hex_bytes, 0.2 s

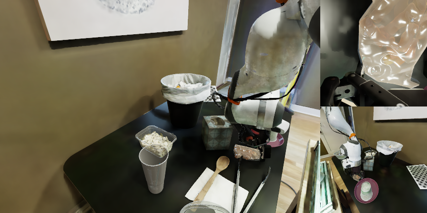R 445 553 547, 13 99 -2, 9 1 100, 89. Camera 553, -1 46 89, 100 3 0

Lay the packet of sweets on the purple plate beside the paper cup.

7FF8057F58047F880630B
